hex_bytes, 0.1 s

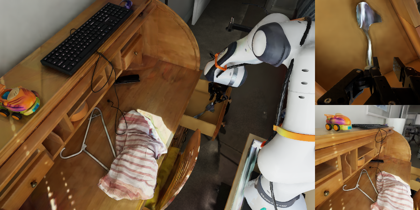R 316 981 801, -15 99 -4, 54 5 -84, 30. Camera 963, 0 79 62, 100 0 0

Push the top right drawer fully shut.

88E8A57C98247F6936AA3
